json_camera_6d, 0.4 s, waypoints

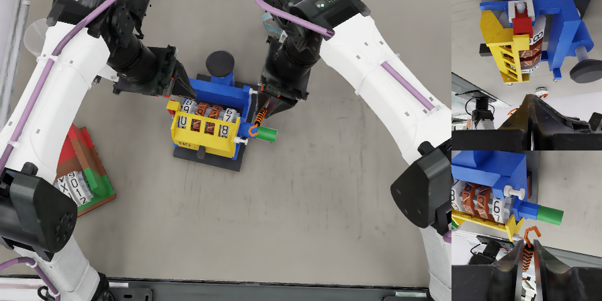R 66 -74 803, -27 31 91, 93 33 16, 13. L -66 -94 783, 34 29 90, 24 -95 22, 0. Camera 891, -7 -31 -95
{"right": {"position": [0.066, -0.074, 0.803], "rotation": [0.251, -0.892, 0.377, 0.930, 0.330, 0.163], "gripper": 0.013}, "left": {"position": [-0.066, -0.094, 0.783], "rotation": [-0.910, -0.147, 0.388, 0.245, -0.945, 0.216], "gripper": 0.000}}

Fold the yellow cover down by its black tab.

{"right": {"position": [0.120, -0.053, 0.800], "rotation": [0.257, -0.897, 0.361, 0.926, 0.335, 0.174], "gripper": 0.000}, "left": {"position": [-0.050, -0.077, 0.819], "rotation": [-0.911, -0.153, 0.383, 0.247, -0.946, 0.209], "gripper": 0.000}}
